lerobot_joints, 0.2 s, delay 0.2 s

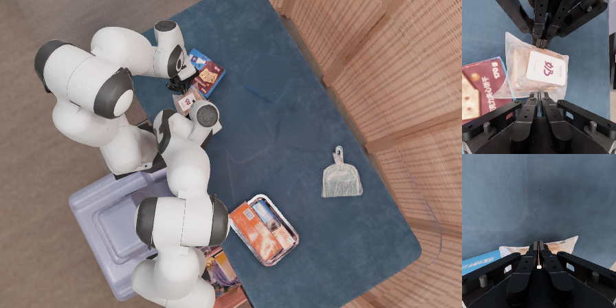R joints 45 29 18 -126 24 168 70, 265 296 42, -7 33 -94, -98 -21 0, 1. L joints 3 0 33 -162 -24 142 88, 248 387 48, -9 -37 -92, -96 -21 18, 2. Camera 272 -45 1383, 4 9 -99, 92 -39 0
{"right_j1.pos": 45.4, "right_j2.pos": 29.4, "right_j3.pos": 18.0, "right_j4.pos": -126.2, "right_j5.pos": 23.8, "right_j6.pos": 168.4, "right_j7.pos": 70.1, "right_grip.pos": 2, "left_j1.pos": 3.0, "left_j2.pos": -0.1, "left_j3.pos": 32.6, "left_j4.pos": -162.2, "left_j5.pos": -23.9, "left_j6.pos": 142.3, "left_j7.pos": 88.3, "left_grip.pos": 2}

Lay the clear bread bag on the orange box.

{"right_j1.pos": 43.5, "right_j2.pos": 27.7, "right_j3.pos": 19.5, "right_j4.pos": -128.6, "right_j5.pos": 24.7, "right_j6.pos": 168.9, "right_j7.pos": 68.9, "right_grip.pos": 0, "left_j1.pos": 2.4, "left_j2.pos": -3.3, "left_j3.pos": 31.7, "left_j4.pos": -164.6, "left_j5.pos": -22.6, "left_j6.pos": 142.9, "left_j7.pos": 85.1, "left_grip.pos": 0}
